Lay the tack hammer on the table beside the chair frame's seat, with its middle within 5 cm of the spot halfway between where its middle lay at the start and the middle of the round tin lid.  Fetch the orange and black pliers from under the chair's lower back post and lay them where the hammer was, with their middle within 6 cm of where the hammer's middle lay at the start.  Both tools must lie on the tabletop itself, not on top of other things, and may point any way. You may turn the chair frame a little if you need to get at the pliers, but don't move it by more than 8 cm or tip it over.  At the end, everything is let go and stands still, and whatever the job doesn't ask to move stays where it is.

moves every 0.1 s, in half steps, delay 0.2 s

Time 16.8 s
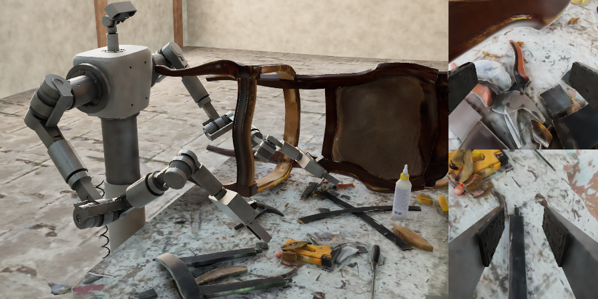C520 R527679557568574500532471410038e414667578 L613705723580557515520499402094e503658775

hold
hold
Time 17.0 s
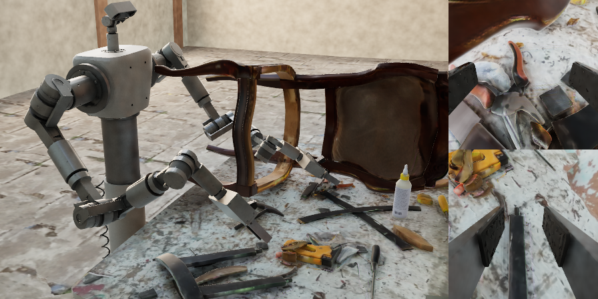C520 R527679557568574500532471410038e414667578 L613705723581557515519499402094e503658775

hold
L508506506500498500460
L517514512500498500460
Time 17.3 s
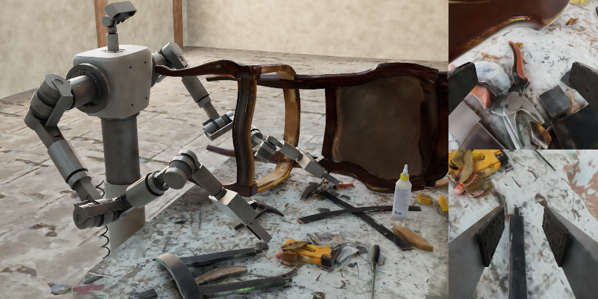C520 R527679557568574500532471410038e414667578 L613705723581557515519499402094e503657775

L516512509501498498460
L516512509501498498471
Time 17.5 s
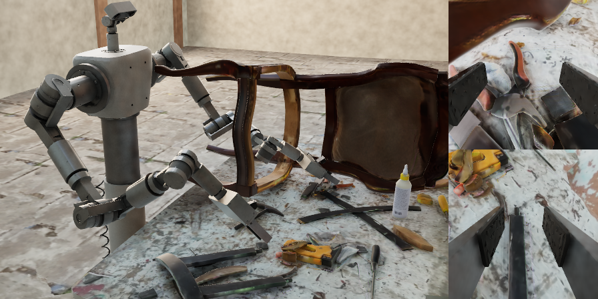C520 R527679557568574500532471410038e414667578 L615707724581557516520500402059e504657774

L519514511500498500488
L517512510
